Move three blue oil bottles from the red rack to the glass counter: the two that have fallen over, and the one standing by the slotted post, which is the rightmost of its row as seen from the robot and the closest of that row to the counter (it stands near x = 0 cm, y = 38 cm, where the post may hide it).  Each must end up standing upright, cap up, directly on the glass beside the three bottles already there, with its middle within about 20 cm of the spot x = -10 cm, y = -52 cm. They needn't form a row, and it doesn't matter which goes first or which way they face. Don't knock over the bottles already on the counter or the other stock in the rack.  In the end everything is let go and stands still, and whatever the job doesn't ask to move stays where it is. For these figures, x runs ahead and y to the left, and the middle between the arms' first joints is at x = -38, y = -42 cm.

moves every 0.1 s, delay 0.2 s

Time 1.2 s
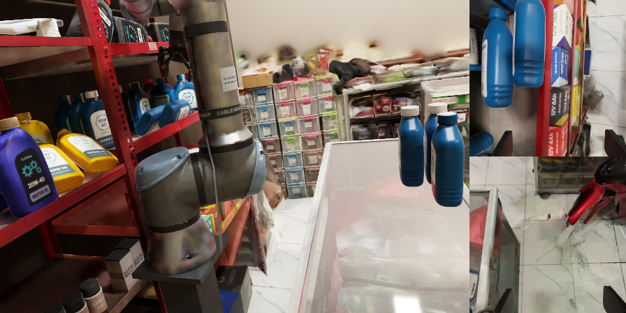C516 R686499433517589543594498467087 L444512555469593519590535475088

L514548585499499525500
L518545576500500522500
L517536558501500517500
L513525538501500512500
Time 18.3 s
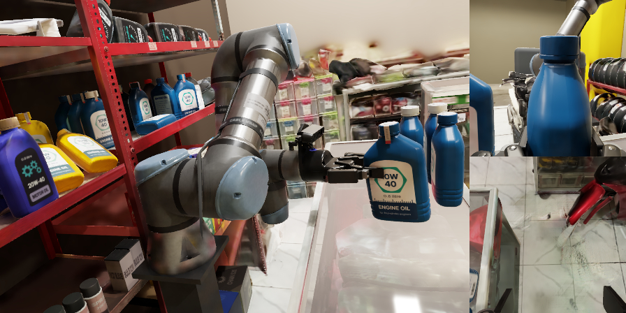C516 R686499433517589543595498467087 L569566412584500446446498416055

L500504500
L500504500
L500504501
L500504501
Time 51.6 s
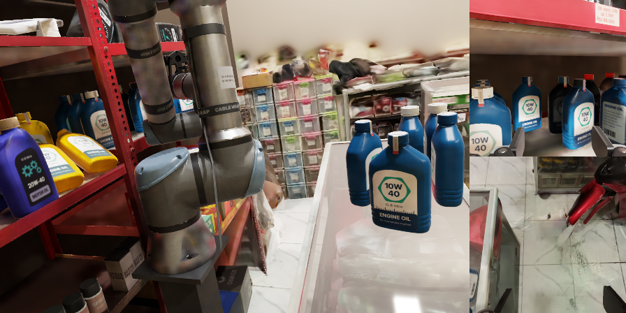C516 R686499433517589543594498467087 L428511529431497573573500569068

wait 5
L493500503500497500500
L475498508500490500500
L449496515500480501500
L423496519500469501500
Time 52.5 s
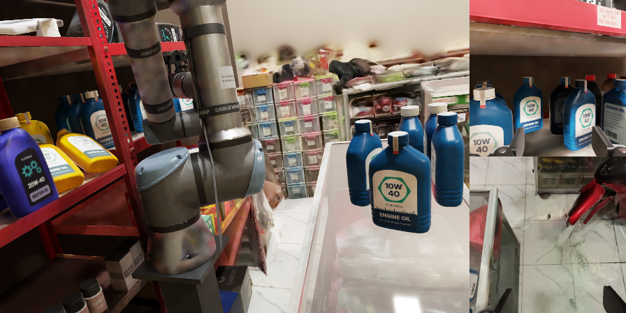C516 R686499433517589543594498467087 L427510528431497572572500569068

L405496518500460501500
L397499514500454500500
L401503507500453500500
L414506501500457499500
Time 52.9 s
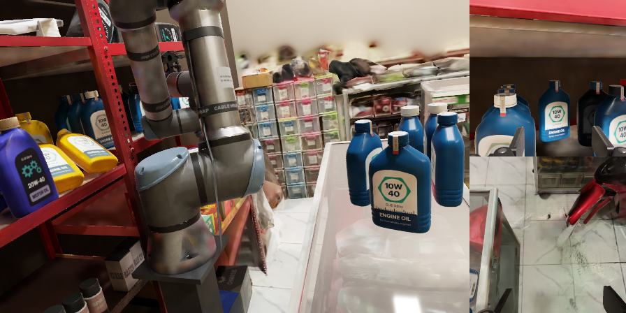C516 R686499433517589543594498467087 L411508532416496555555500584068

L435507497500466499500
L458506497500477499500
L476504497500486500500
L488503499500493500500
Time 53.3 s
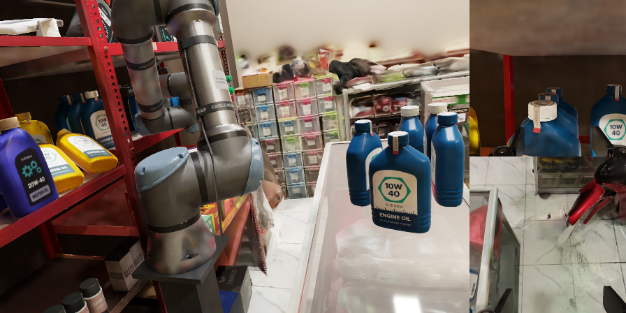C516 R686499433517589543594498467087 L391509534403496525525500597068

L494502499500497500500
L497502500
L499502500
hold
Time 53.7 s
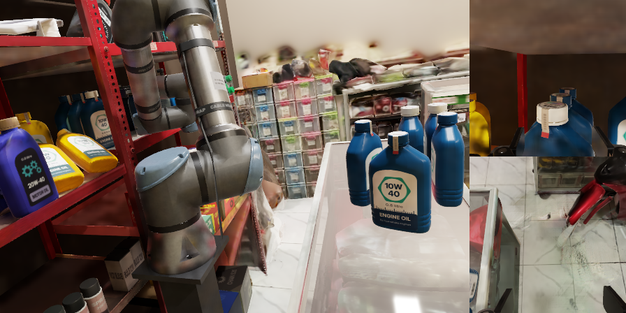C516 R686499433517589543594498467087 L385509533401496513513500599068

hold
hold
hold
hold
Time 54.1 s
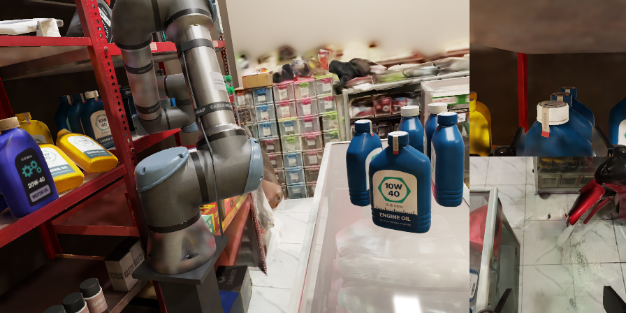C516 R686499433517589543594498467087 L385510533401496513513500599068

L491499501500496500500
L472498502500487500500
L454497502500479500500
L451497501499477500500
L461498501499482500500
L474499500499488500500
L486499500500493500500
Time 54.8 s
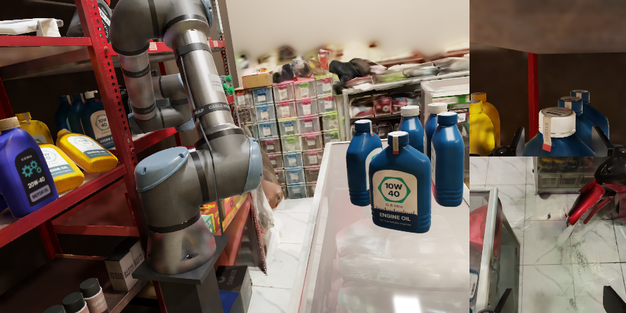C516 R686499433517589543594498467087 L378509533400496502502500600068

L493499500500496500500
L497499500
hold
hold
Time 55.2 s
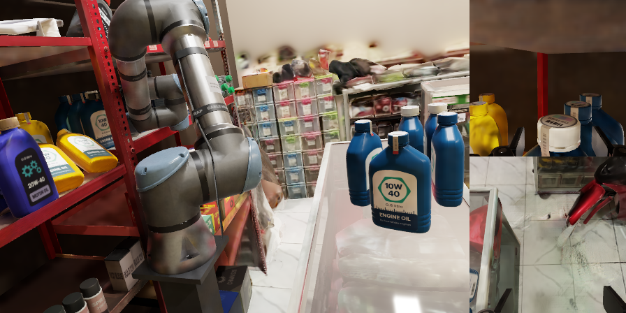C516 R686499433517589543594498467087 L372509533400496492492500600068

hold
hold
hold
hold
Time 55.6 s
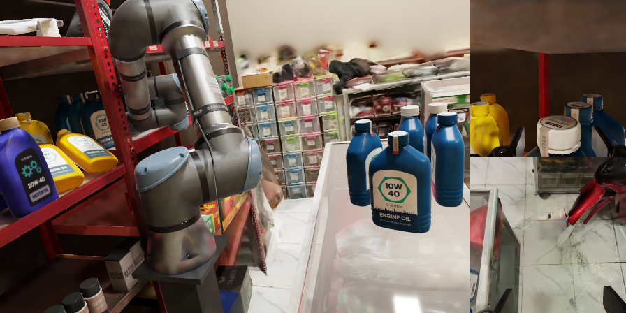C516 R686499433517589543594498467087 L372509533401496491491500600068

L500501500500501500460
L500501500500501500460
L500500500500501500460
hold
L500499499500500500460
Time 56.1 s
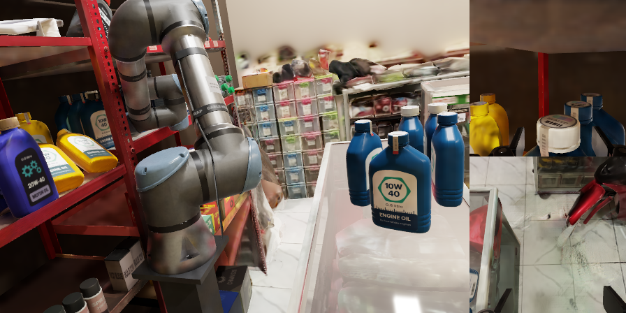C516 R686499433517589543594498467087 L372509533400496491491500600068

L500499499500500500460
L500499499500500500460
L500499500500500500460
hold
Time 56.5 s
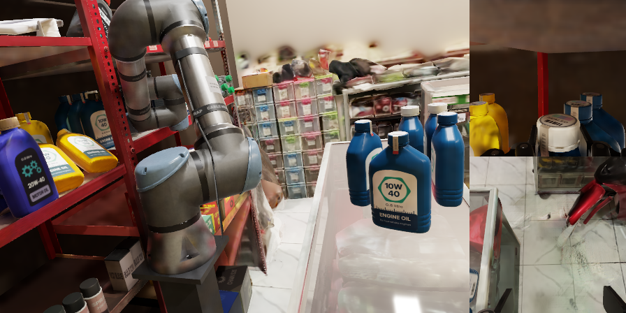C516 R686499433517589543594498467087 L372509533400496492492501600041

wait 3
L504498501500504501490
L508496501500508503490
L514496501500509503490
L519497500500509502490
L522498500500509501490
L524500499500508501490
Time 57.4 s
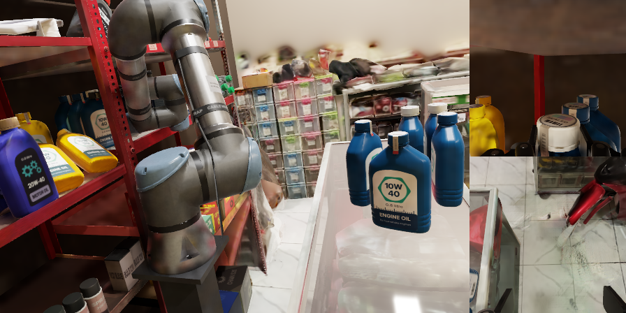C516 R686499433517589543594498467087 L373509533400495496496500600041

L525500499500508500490
L525500499500507500490
L525500499500507500490
L521500499500506500490
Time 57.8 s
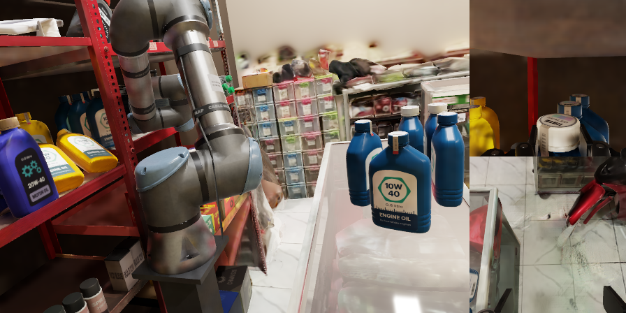C516 R686499433517589543594498467087 L379508533400494503503500600041

L521501499500506500490
L521501500500506500490
L523500500500507499490
L524500500500508499490
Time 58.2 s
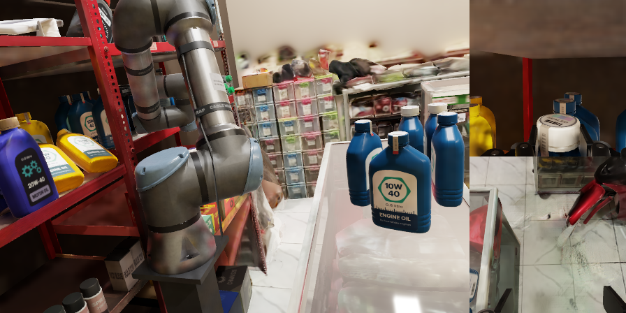C516 R686499433517589543594498467087 L384508533401494508508500600041

L525500500500508499490
L525500500500508499490
L525500500500508499490
L520500500500507499490
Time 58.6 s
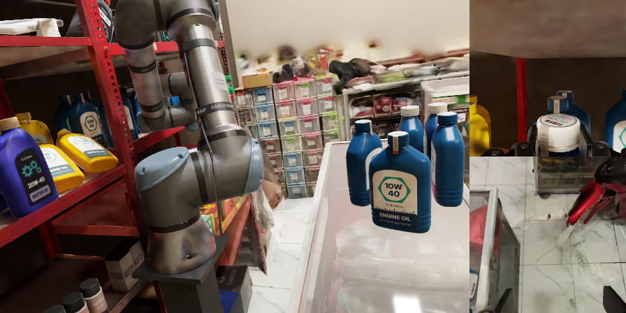C516 R686499433517589543594498467087 L389508533401494514514500599041

L519494503499511498490
L519487505499515497490
L522477509498519496490
L526470511498523496490
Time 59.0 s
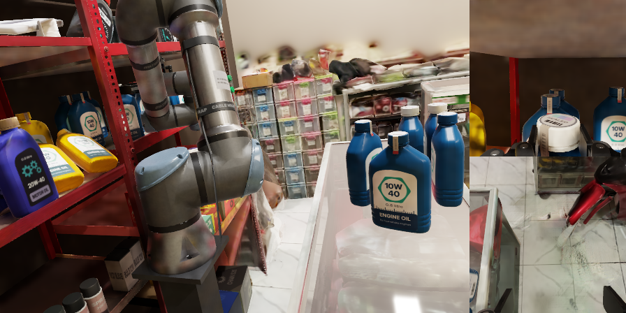C516 R686499433517589543594498467087 L395507534402495521521500598041

L531470510498525496490
L536471508499526497490
L535480505499522498490
L533487503500518498490
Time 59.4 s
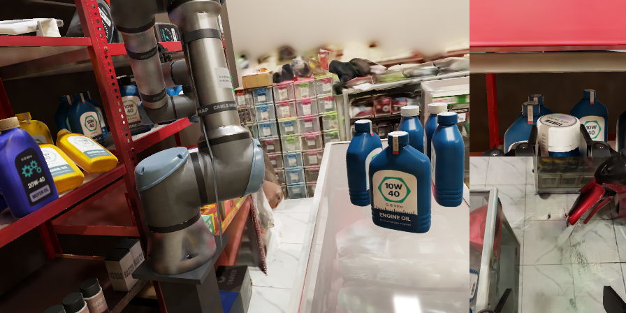C516 R686499433517589543594498467087 L400501536408499538538500592041

L530493501500515499490
L528496500500513499490
L527498500500512500490
L526499500500511500490
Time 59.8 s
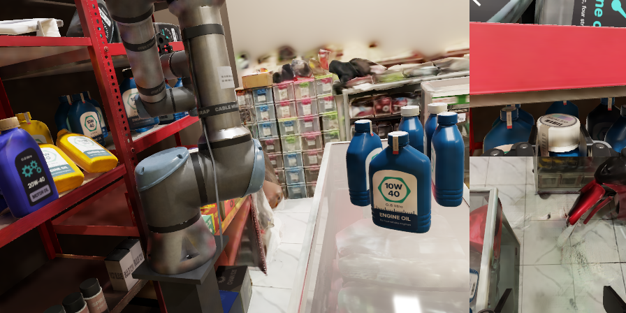C516 R686499433517589543594498467087 L408496537415500553553500585041

L526499500500511500490
L526499500500511500490
L525499499500510500490
L523499499500510500490
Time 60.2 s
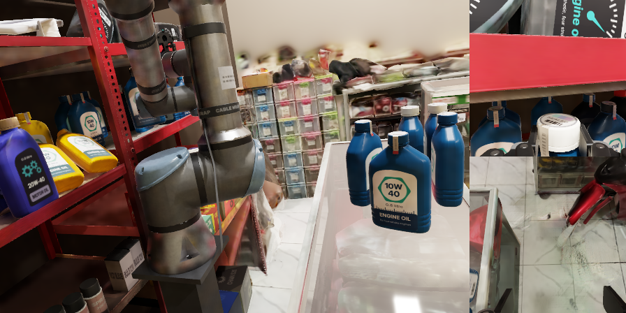C516 R686499433517589543594498467087 L414496538421500561561500579041

L519499499500508500490
L517498500500507500490
L516497500500506500490
L515496500500505500490
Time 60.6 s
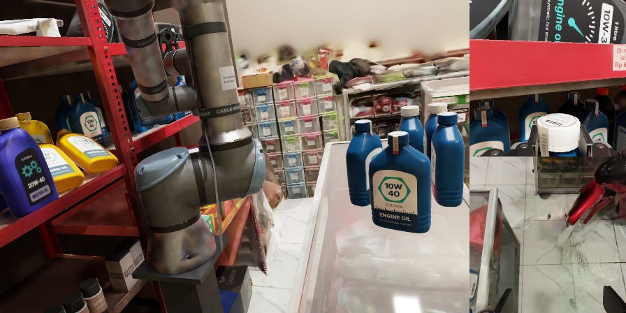C516 R686499433517589543594498467087 L420495537426500567567500574041

L514496500500504500490
L513496499500504500490
L512496499499504500490
L511497499499503500490
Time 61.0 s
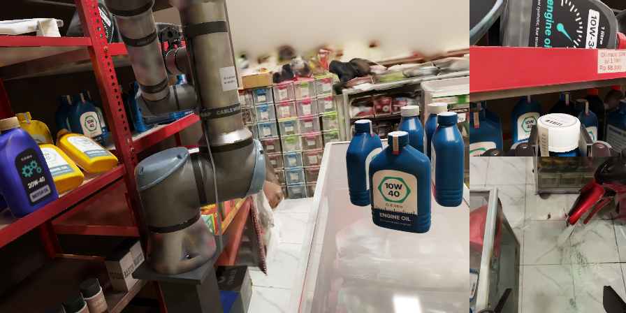C516 R686499433517589543594498467087 L423494538429500570570500571041

L510497500499503500490
L509498500
L508498500500503500490
L507498500
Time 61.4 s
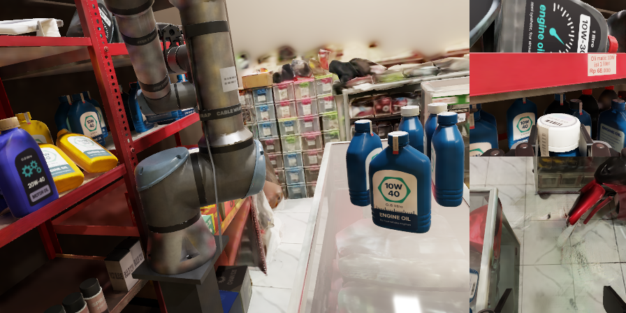C516 R686499433517589543594498467087 L426493538431501572572500569041

L506498500
L506499500
L505499500500502500490
L505499499
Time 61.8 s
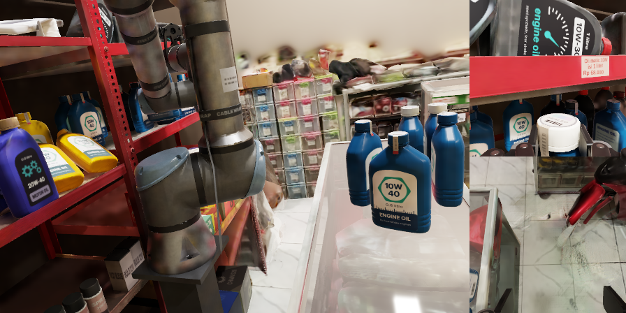C516 R686499433517589543594498467087 L428493538432501574574500568041

L504499499
L504499499
L505499500
L505499500500502500490
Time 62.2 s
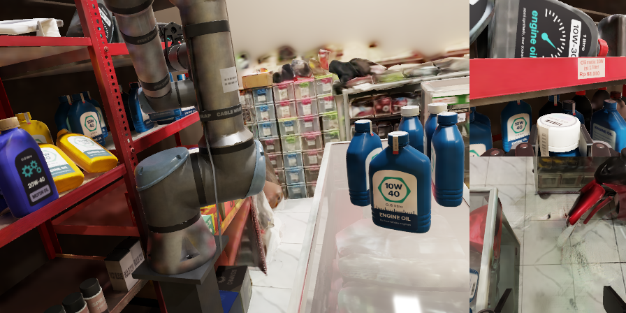C516 R686499433517589543594498467087 L429492538433501574574500567041

L504499500
L504499500
L504499500
L504499499
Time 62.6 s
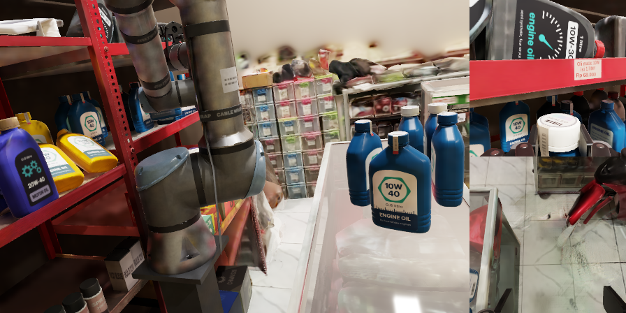C516 R686499433517589543594498467087 L430492538434500575575500566041

L504500499
L503500499
hold
hold
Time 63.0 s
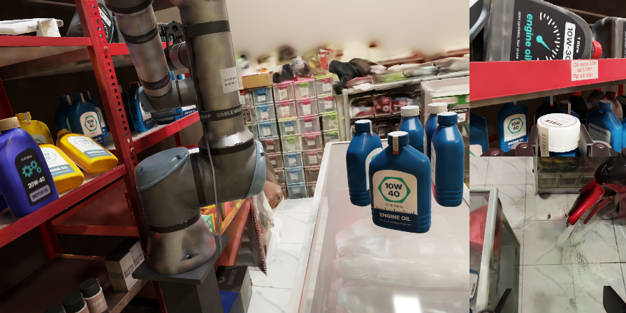C516 R686499433517589543594498467087 L431491538435501576576500565041

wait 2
L503501502500502500490
L512505508500505500490
L526510518500511500490
L545516528500518500490
L566524537500525500490
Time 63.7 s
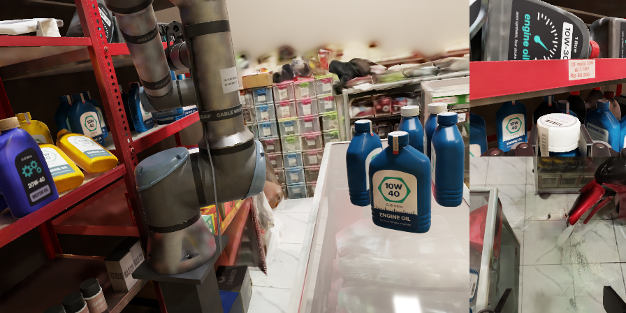C516 R686499433517589543594498467087 L432492538436500577577500564041

L588531542500532500490
L610537543500539500490
L631543538500544500490
L606535527500536500490
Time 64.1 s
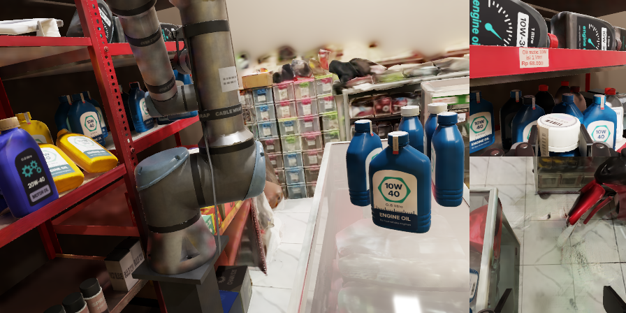C516 R686499433517589543594498467087 L443495545448500585585500552041

L619538518500539500490
L633542506500543500490
L608534501500535500490
L626540488500540501490
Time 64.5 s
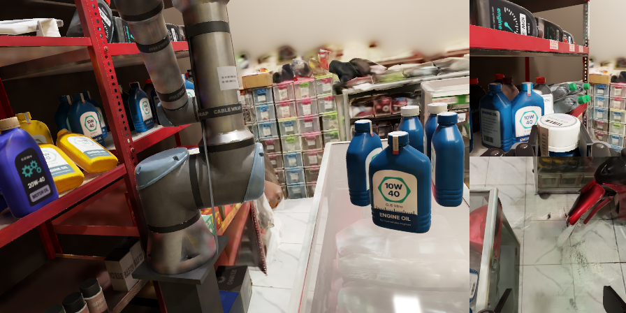C516 R686499433517589543594498467087 L474505555483500598598499517041

L638545472500545501490
L612537474500536501490
L625542457500542500490
L631545438500546500490
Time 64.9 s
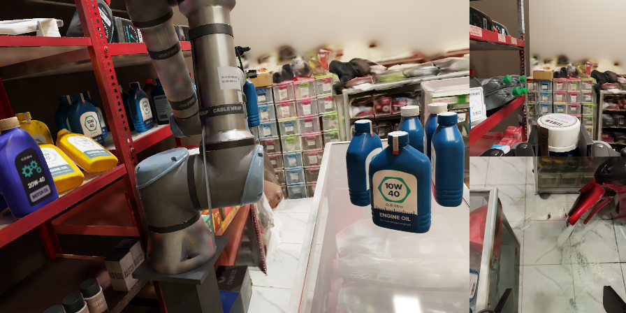C516 R686499433517589543594498467087 L504515553516500599599500484041

L604537446500537500490
L611541428500541500490
L610543412500544500490
L586535426500535500490
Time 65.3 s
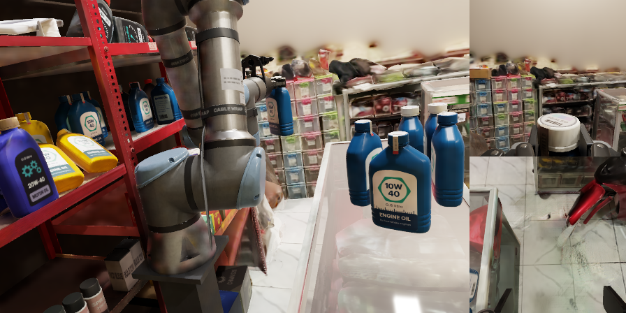C516 R686499433517589543594498467087 L531523544546500589589500454041

L587538411500539500490
L581539400500540500490
L562531418500532500490
L559532408500533500490
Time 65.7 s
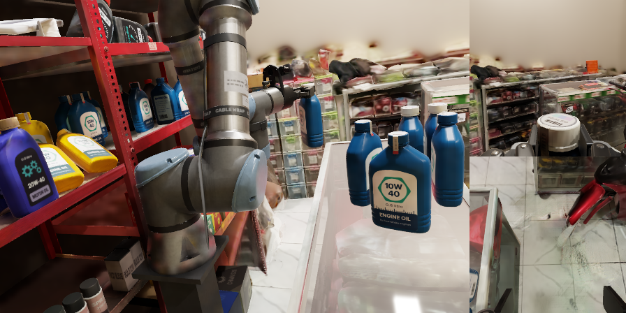C516 R686499433517589543594498467087 L558533524574500567567500426041

L552532405500533500490
L547532401499533500490
L539530404499531500490
L529525417499527501490
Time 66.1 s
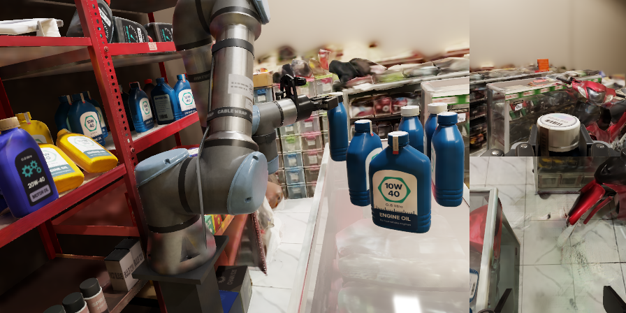C516 R686499433517589543594498467087 L572540505589500546546500411041

L520519437500520501490
L512513459500513500490
L506508476500507500490
L503505488500504500490
